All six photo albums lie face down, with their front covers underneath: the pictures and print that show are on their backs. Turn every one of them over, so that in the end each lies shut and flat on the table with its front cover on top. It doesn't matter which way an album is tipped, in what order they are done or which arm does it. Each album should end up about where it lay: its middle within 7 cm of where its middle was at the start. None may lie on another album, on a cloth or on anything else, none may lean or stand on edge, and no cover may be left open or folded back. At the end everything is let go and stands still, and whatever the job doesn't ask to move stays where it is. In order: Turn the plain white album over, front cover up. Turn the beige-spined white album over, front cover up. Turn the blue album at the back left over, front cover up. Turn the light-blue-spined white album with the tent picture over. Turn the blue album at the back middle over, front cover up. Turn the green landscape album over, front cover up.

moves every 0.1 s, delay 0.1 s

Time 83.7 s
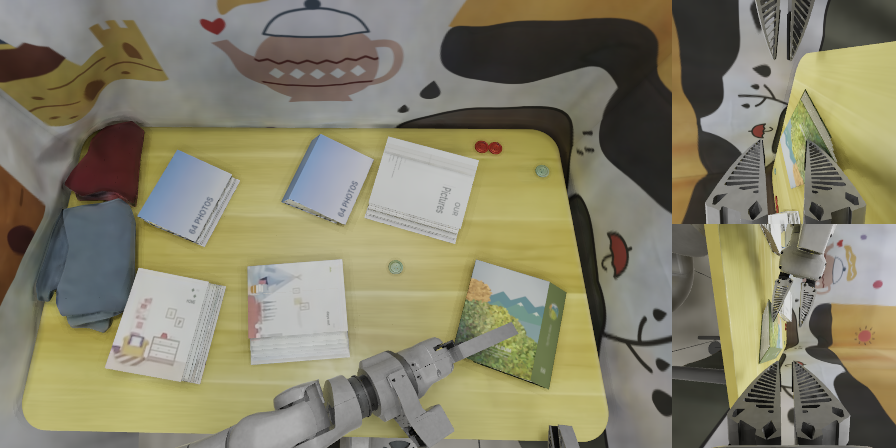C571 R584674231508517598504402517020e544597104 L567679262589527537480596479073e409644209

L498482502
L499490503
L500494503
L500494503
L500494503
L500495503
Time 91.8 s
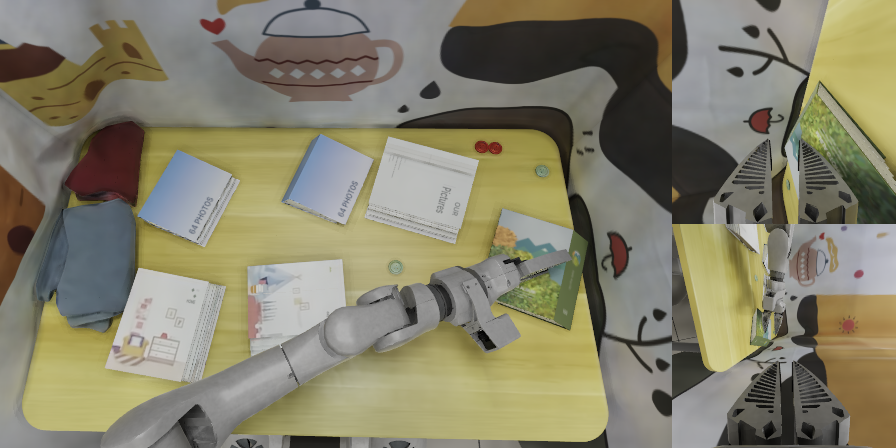C571 R597640217511525596506403525020e533569101 L596680294590526535478596483048e443631235

R502500496 L501504497
L501504497
Re493511502 L501504498
Re492513502 L500503494
L498503490
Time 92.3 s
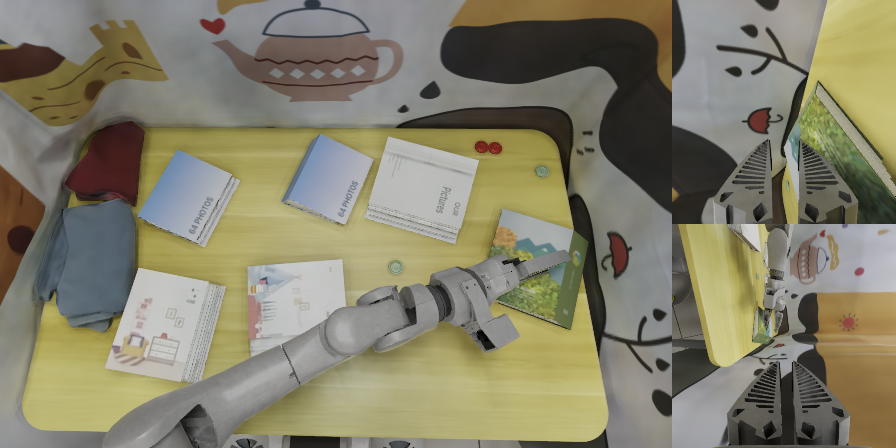C571 R598640215512525596506403525020e530571102 L597681294590526535479596484048e443632235

L495504484
L493506481500502501500
L492506477
Re494509502 L491506475499503501500
Re494509502 L491506473
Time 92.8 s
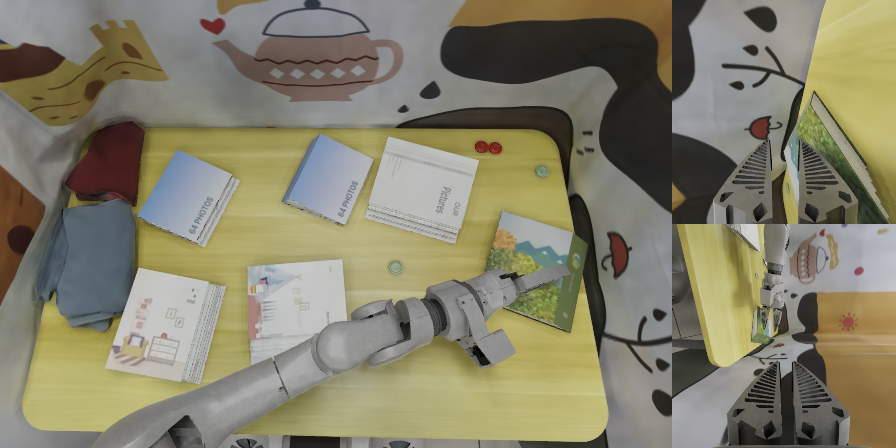C571 R598640215512525596506403525020e529573102 L594680287591525534479597485048e439635232

L491506473499503501500
L491506472
L491506474500502501500
L492506473
L492506474499502501500
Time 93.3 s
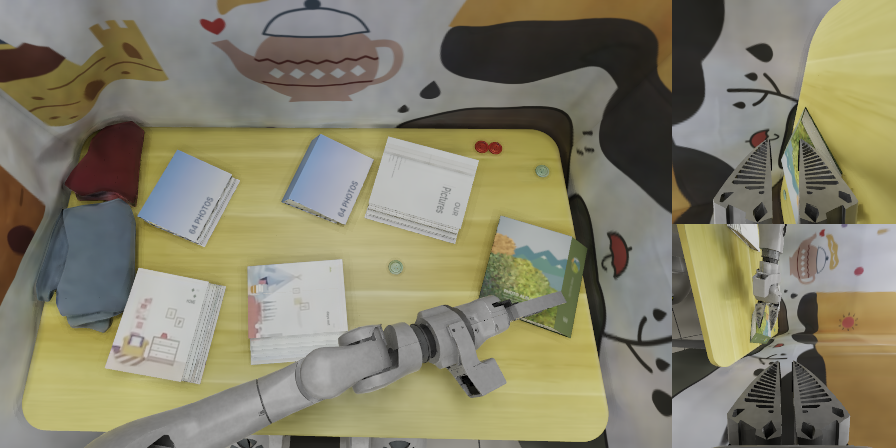C571 R598640215512525596506403525020e527575103 L590680275592525531478596485048e432639227

L493506473499503501500
L493506473500503501500
L493506472
L494506473499502501500
Re497505501 L494506473499503501500
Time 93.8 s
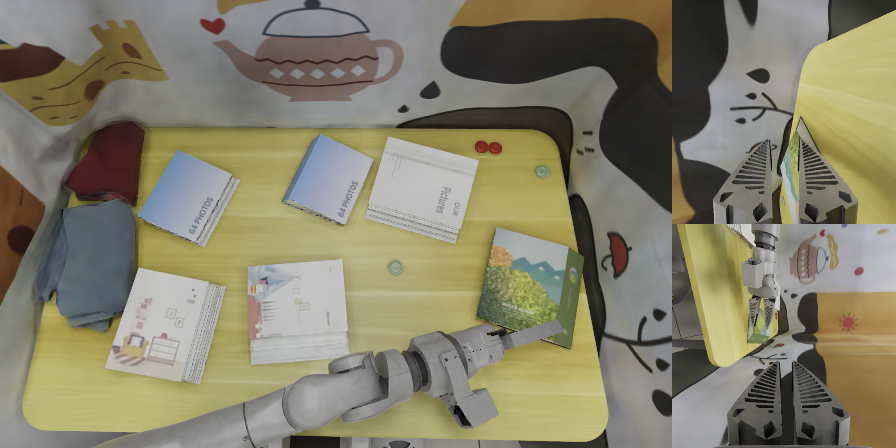C571 R598640215512525596506403525020e527575103 L587681264593525528478596486048e426642222

Re497505501 L494505474499503501500
L494505473e491506486
L495506472499502501500e492507485
L496504473499503500500
L496502475
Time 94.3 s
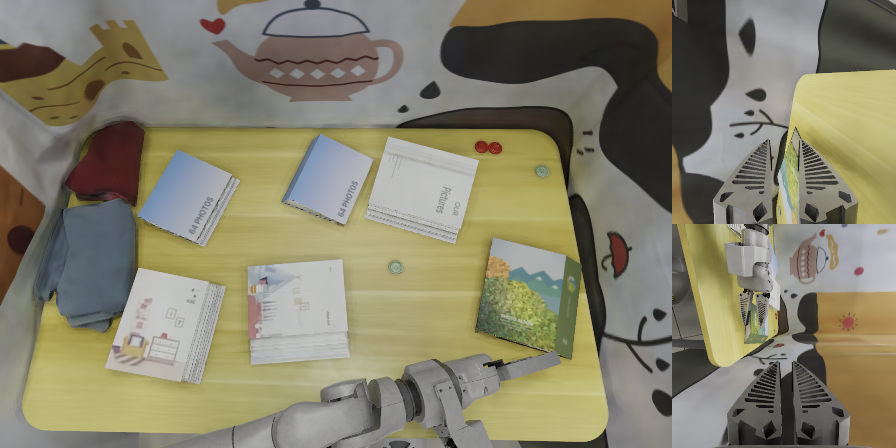C571 R598640215512525596506403525020e527576103 L585682252593526524476596486049e422644217

L497502475
L498502478500502500500
L498502484
L498502488
L499502493
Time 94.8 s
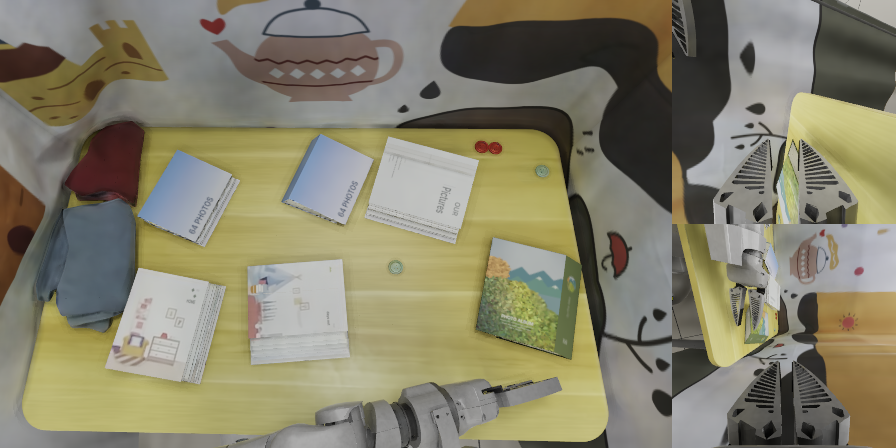C571 R598640215512525596506403525020e526576103 L584682243594526522476596487049e420645213

L499502497
L499502498
L499502498
L500501498
hold
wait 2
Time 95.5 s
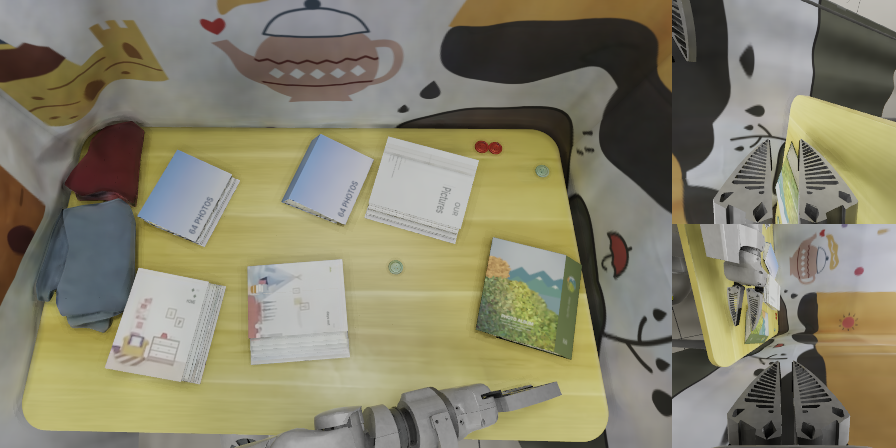C571 R598640215512525596506403525020e527577103 L584682241594526522476596487049e418645212

hold
R499493516507502506507 L492497493
R499486533513503512507 L485494486501501499500
R497488552515504520515 L476495478
R498494563513504525512 L471495474501500498500
R497501568510504526517 L469497472501500497500
R496506568507503526512 L469500471
